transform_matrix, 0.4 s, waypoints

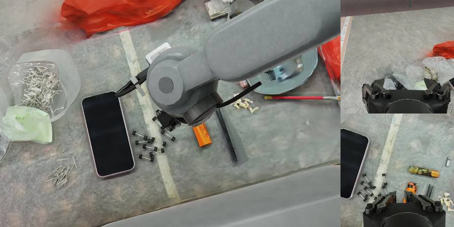R 293 -92 44, 0 0 -100, 34 -94 0, 20. L 291 331 220, 77 -21 -60, -25 -97 2, 89. Camera 110 -20 1092, 19 -5 -98, -26 -97 0
right matrix: 0.939 0.344 0.002 0.293 0.344 -0.939 -0.002 -0.092 0.001 0.002 -1.000 0.044; gripper: 0.020
left matrix: 0.582 -0.250 0.774 0.291 -0.131 -0.968 -0.215 0.331 0.803 0.023 -0.596 0.220; gripper: 0.089

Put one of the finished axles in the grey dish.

right matrix: 0.879 0.477 -0.005 0.293 0.477 -0.879 -0.002 -0.056 -0.006 0.000 -1.000 0.045; gripper: 0.019
